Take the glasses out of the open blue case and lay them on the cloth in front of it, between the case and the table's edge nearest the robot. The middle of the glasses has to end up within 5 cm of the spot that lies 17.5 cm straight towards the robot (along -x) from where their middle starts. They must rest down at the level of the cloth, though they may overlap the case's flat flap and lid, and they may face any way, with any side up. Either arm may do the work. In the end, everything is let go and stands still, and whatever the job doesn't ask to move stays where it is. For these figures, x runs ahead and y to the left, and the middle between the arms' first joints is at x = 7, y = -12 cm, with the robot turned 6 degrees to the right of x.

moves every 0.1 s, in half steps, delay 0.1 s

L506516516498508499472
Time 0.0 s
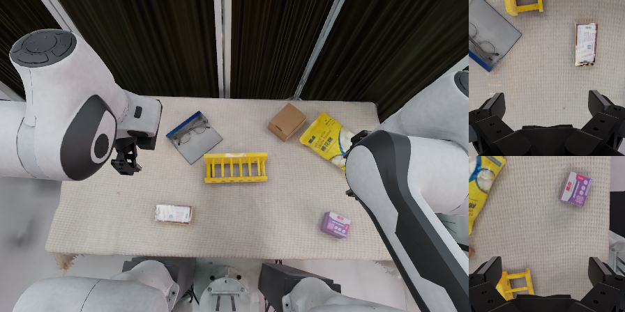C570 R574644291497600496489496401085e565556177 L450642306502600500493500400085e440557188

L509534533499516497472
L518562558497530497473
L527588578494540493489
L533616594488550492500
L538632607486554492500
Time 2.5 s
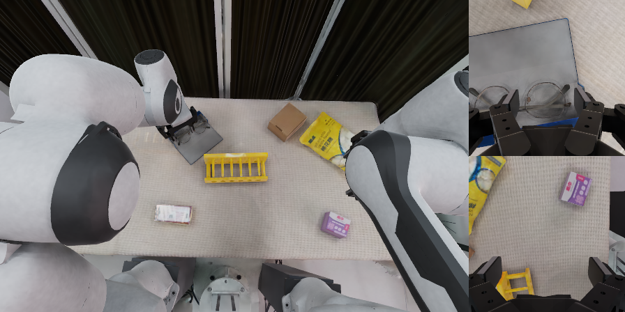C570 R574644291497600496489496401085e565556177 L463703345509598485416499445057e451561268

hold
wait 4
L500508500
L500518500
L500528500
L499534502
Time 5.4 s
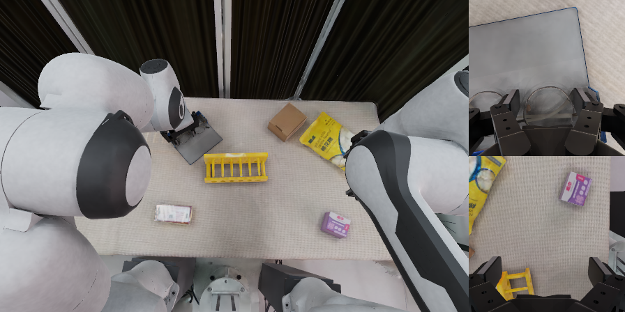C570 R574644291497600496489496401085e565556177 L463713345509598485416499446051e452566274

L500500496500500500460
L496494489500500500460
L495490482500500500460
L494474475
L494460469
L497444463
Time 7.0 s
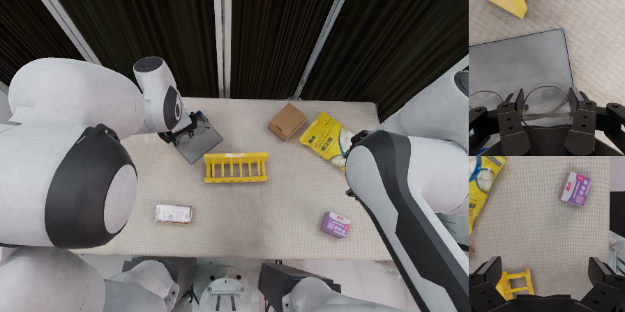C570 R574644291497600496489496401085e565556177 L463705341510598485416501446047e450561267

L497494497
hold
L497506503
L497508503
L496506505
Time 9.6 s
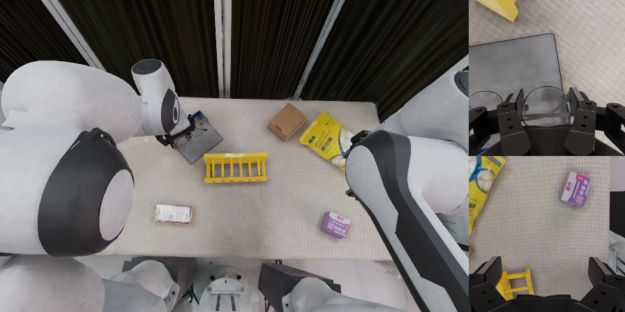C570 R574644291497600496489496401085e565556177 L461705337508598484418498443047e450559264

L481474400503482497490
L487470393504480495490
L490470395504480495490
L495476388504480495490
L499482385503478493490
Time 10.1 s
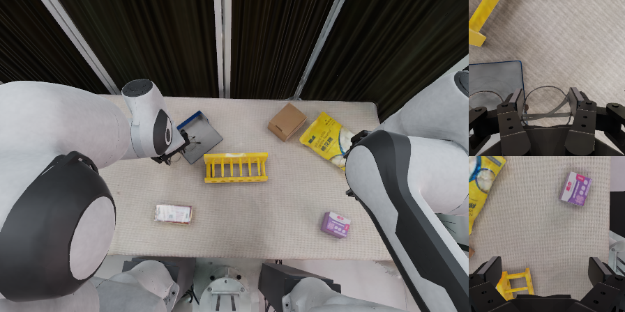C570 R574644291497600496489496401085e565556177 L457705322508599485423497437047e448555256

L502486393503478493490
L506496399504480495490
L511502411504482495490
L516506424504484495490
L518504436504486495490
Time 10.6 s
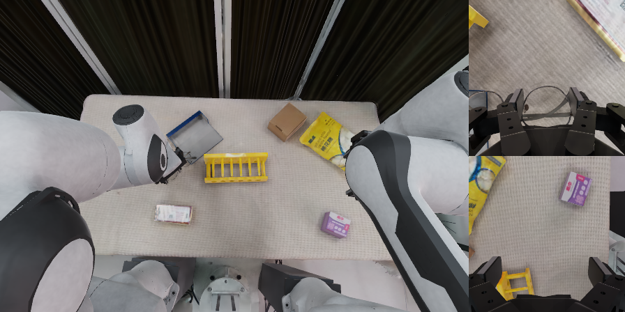C570 R574644291497600496489496401085e565556177 L455707307510598486429497429047e446552248

L518506451504490495490
L517506462504492495490
L517506468504494495490
L514508473504496495490
L511510474
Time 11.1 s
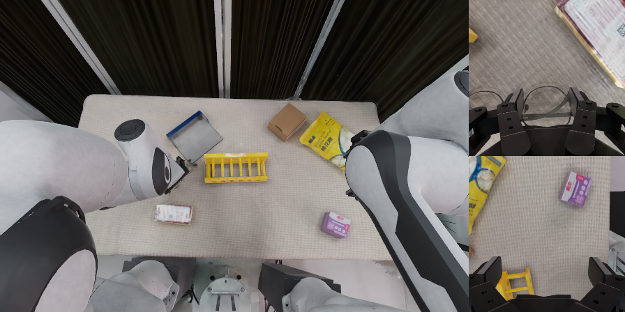C570 R574644291497600496489496401085e565556177 L457710301511599487434498425047e447552248

L508510477
L505514478
L505518480
L504518482
L503514484
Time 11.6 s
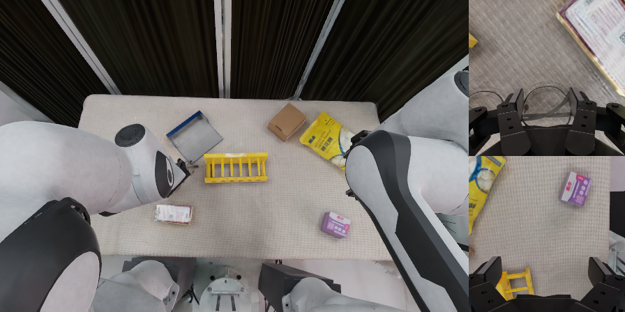C570 R574644291497600496489496401085e565556177 L458711300512599489435499424047e448552248

L505510485
L504506486
L506504487
L505504489
L503504488
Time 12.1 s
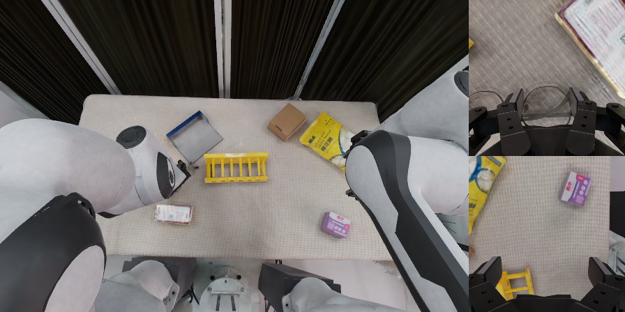C570 R574644291497600496489496401085e565556177 L459712299512599488434499425047e449553249

L500504489
L499502493
hold
hold
hold
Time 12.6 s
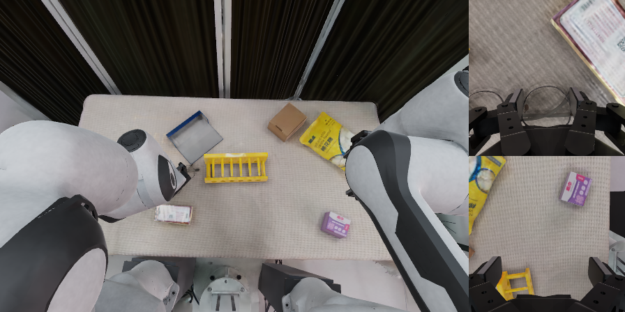C570 R574644291497600496489496401085e565556177 L459713298513599489434500425047e449553249

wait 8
L499498502500500500514
L499498502500500500511
L499498502500500500511
L501496503500500500505
L501486503
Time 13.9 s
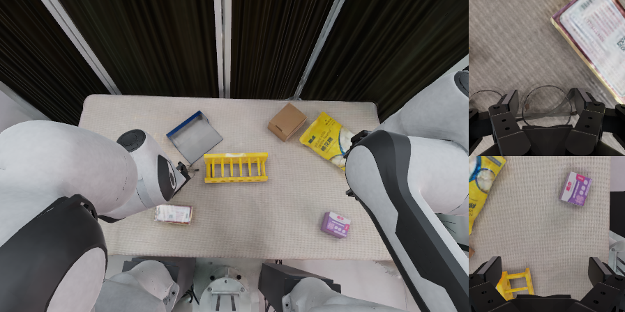C570 R574644291497600496489496401085e565556177 L459713298513599489434500425058e449553249

L502474501
L501446503
L501420503
L502396505498498499528
L500382509498496499528
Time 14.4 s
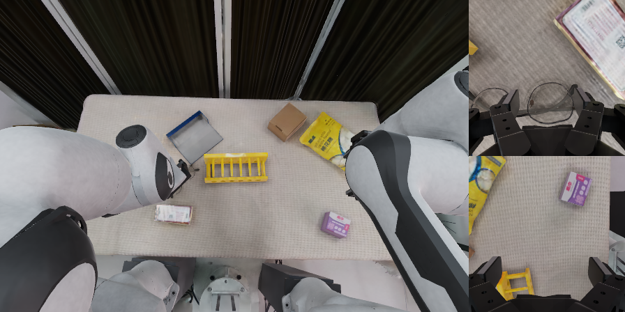C570 R574644291497600496489496401085e565556177 L459708299512599488433500426057e447551244

L499386513500496500527
L497398516499496502514
L495432506
L494462499
L491484491498498505500
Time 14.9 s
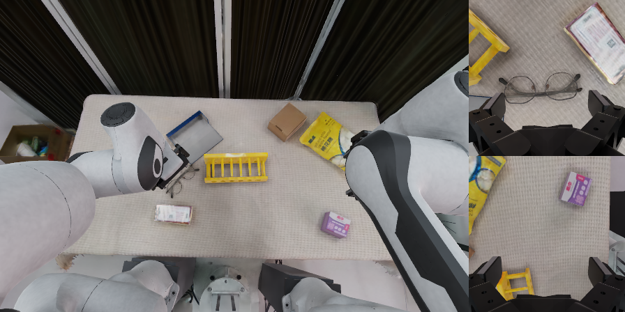C570 R574644291497600496489496401085e565556177 L461691304515598490433502426085e443548227

L490496489496498505500
L490496487496498505500
L490496487496498505500
L492496490498498505500
L494496495
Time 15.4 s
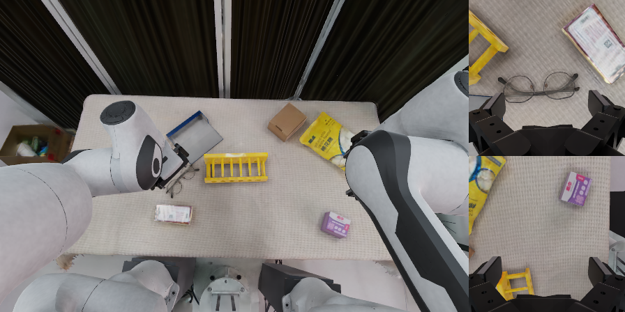C570 R574644291497600496489496401085e565556177 L460690303513598488433500426085e443548225

L497494497
L501494498
L502496496
L503498497
L502500496
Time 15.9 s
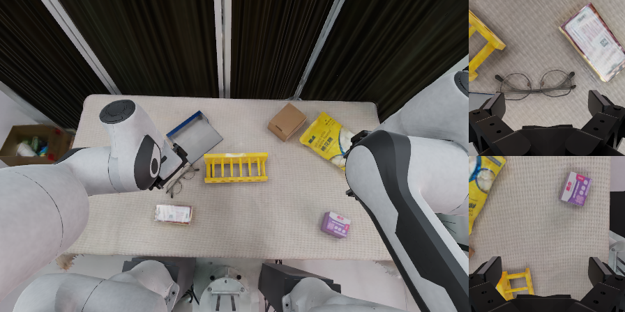C570 R574644291497600496489496401085e565556177 L459690303512599488434499425085e442548224

L502502496
L503504497
L503502499
hold
hold
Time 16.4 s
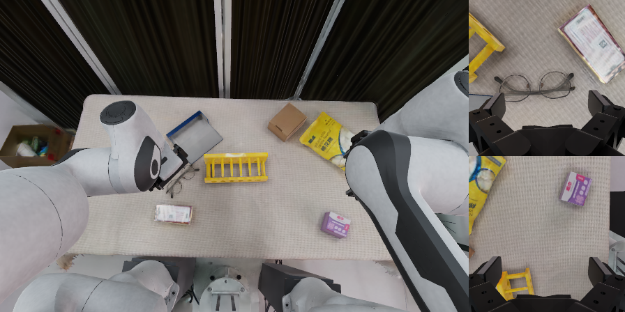C570 R574644291497600496489496401085e565556177 L460690302512599488434499425085e442548224

hold
hold
hold
hold
hold
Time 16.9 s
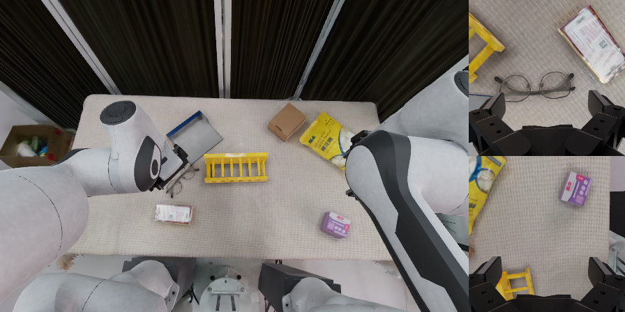C570 R574644291497600496489496401085e565556177 L460690302512599488434499425085e442548224

hold
hold
hold
hold
hold
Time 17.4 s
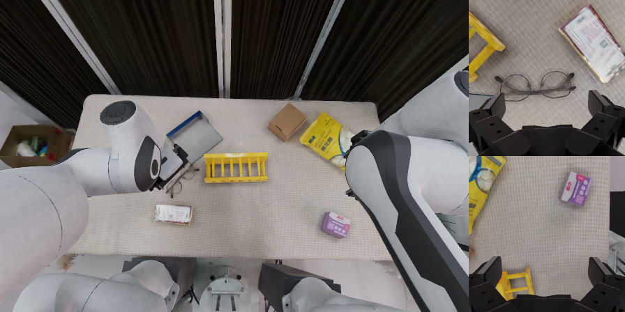C570 R574644291497600496489496401085e565556177 L460690303512599488434500425085e442548224

hold
hold
hold
hold
hold
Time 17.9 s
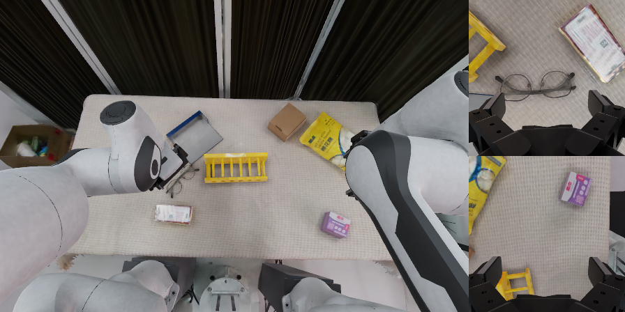C570 R574644291497600496489496401085e565556177 L460690303512599489434500425085e442548224

done
